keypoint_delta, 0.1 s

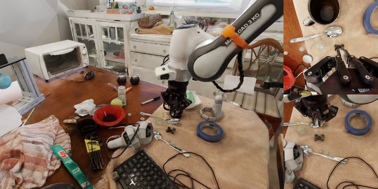R 134 431 560, -1 100 2, 74 2 -67, 16. Camera 538, 0 52 85, 100 0 0

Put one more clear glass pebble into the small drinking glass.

R468504527514500484491499506
